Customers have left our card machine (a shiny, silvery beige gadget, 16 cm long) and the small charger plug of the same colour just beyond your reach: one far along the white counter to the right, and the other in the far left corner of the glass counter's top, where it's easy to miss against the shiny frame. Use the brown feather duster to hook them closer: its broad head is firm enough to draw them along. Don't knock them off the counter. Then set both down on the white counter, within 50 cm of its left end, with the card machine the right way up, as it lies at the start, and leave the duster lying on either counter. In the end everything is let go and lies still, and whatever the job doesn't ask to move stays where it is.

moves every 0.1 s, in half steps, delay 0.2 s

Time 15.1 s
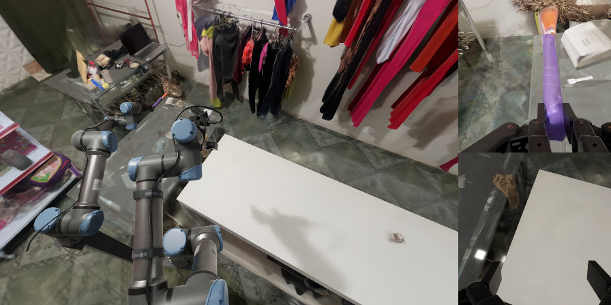C554 R473686393507588547598501483088 L342793580527563573590510458020

L496522490498500502490
L493514478
L493506478
L497498478498500500490
L501496476496500502490
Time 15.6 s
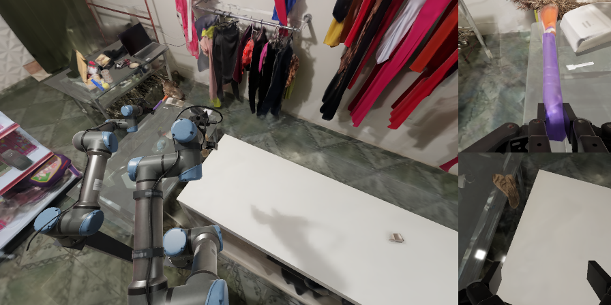C554 R473686393507588547598501483088 L342797577526564572590510458020

L503494470
L507494472
L511496470498500500490
L513496471
L513496469
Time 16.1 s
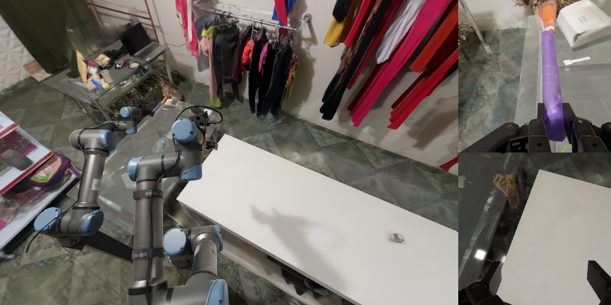C554 R473686393507588547598501483088 L343797571526566571590510458020

L513496471
L513494469
L513494471498500502490
L513494469
L513496471
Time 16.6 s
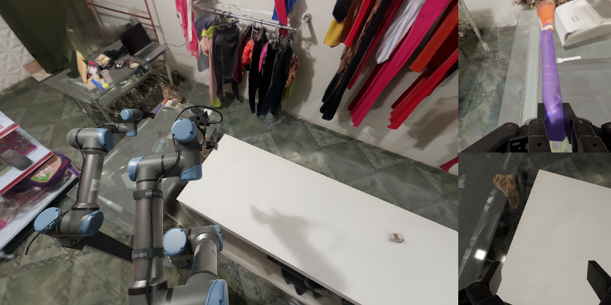C554 R473686393507588547598501483088 L346797563525567570590510458020

L511496470
L509496470
L507496468
L503496468
L499494468498500500490
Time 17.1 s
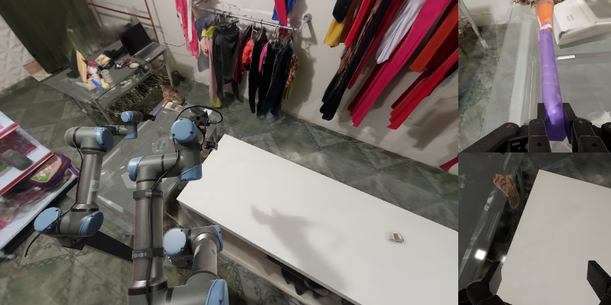C554 R473686393507588547598501483088 L347797557525567570590510458020

L497494470
L493496470
L491496468
L491496468500500502490
L493496470
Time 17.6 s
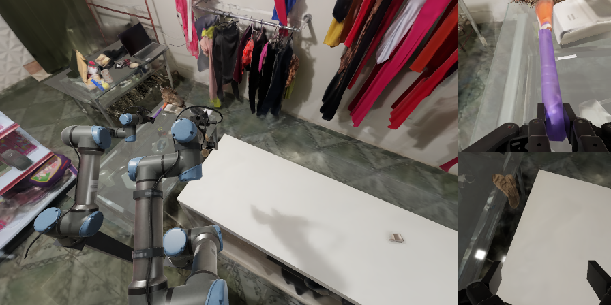C554 R473686393507588547598501483088 L347797550525568569590510458020

L491496470
L491496468498500500490
L491496468
L491496470
L491496470
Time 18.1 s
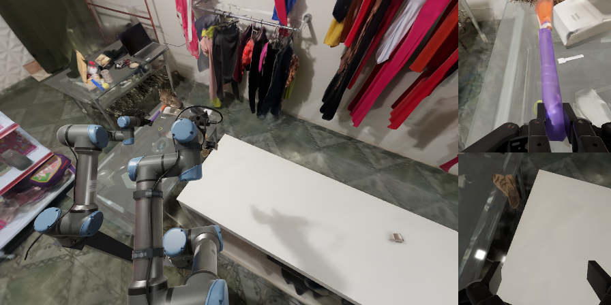C554 R473686393507588547598501483088 L345797542524569568590510458020

L491494470
L493494468498500500490
L493496468
L491496468
L491498468
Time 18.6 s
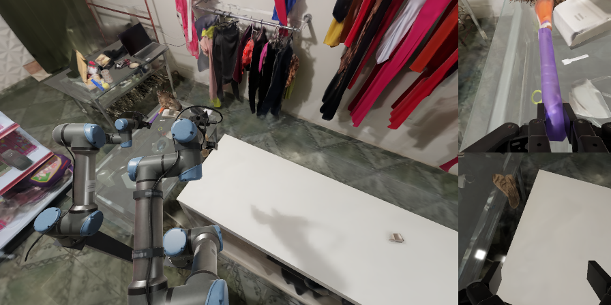C554 R473686393507588547598501483088 L343797536524570568590510458020

L491496470500500502490
L491496470
L491496470
L491496468
L491496468498500500490
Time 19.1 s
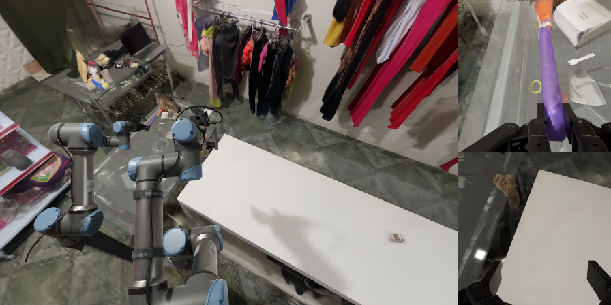C554 R473686393507588547598501483088 L341797528523570567590511458020

L491496468
L491496470
L493498470
L491496468
L491496468498502502490
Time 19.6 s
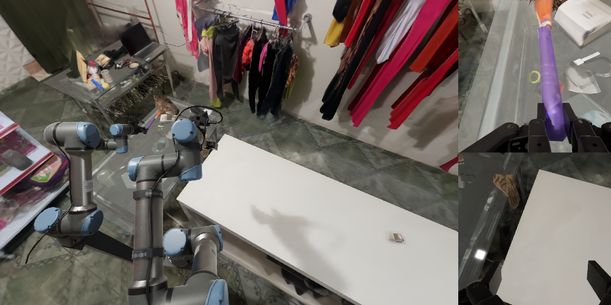C554 R473686393507588547598501483088 L339797521523571567590510458020

L491496468
L493498468
L493498468
L491496470
L491496470
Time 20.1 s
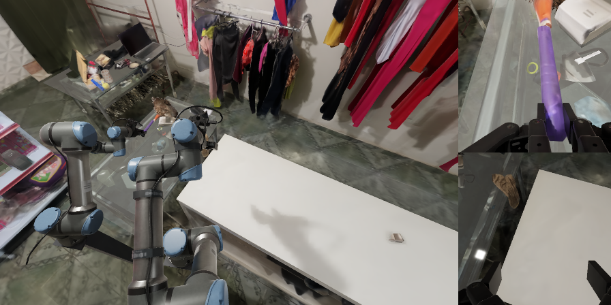C554 R473686393507588547598501483088 L337797515523572566590511457020

L491496468498500500490
L493496468
L491496468
L491498468
L491498468
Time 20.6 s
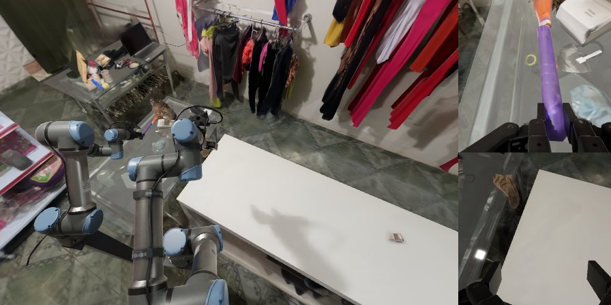C554 R473686393507588547598501483088 L335797508523573565590510457020

L493498468500500500490
L493498470
L491496470498500502490
L489494468
L491496474
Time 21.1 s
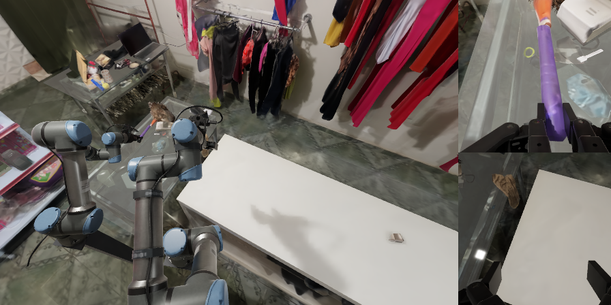C554 R473686393507588547598501483088 L334797501523573565590510457020

L494490494
L497482516
L497482518
L498476512508502492490
L500470506513502485490
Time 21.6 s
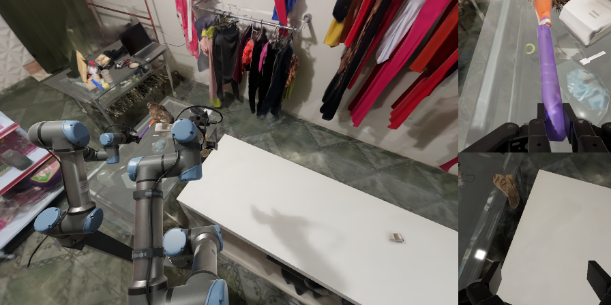C554 R473686393507588547598501483088 L332795500522573564590510457020

L500466506515504483490
L500470504515504485490
L500470502515504485490
L500470500515504485490
L502470500513504483490
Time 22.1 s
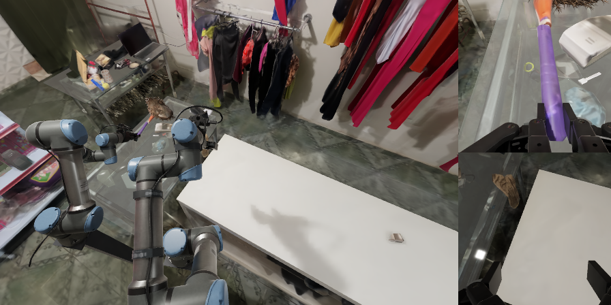C554 R473686393507588547598501483088 L332788502532563571589505456020

L500468502515504483490
L500470502515504483490
L500482500510504492490
L500494498
hold
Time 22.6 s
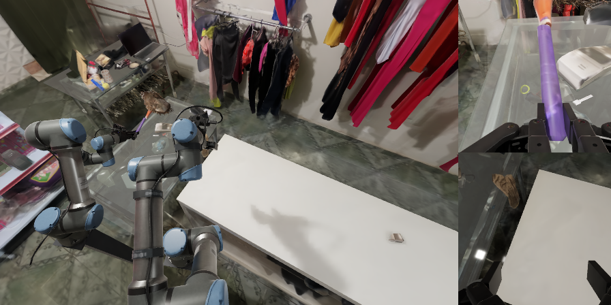C554 R473686393507588547598501483088 L333782502541550576588500453020

hold
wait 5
L514500501
L550502506498506500490
L604504510498516500490
L662510505496524502490
